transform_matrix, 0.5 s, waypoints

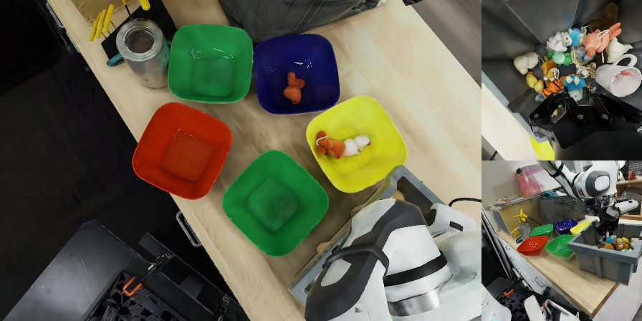R 525 -314 108, -4 -1 -100, -82 57 2, 38. Camera 394 -31 863, 15 11 -98, 58 -82 0
matrix: -0.574 -0.818 -0.038 0.525 -0.818 0.575 -0.011 -0.314 0.030 0.025 -0.999 0.108; gripper: 0.038

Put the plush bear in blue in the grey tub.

matrix: -0.587 -0.809 0.000 0.524 -0.809 0.587 -0.002 -0.314 0.002 -0.001 -1.000 0.087; gripper: 0.000
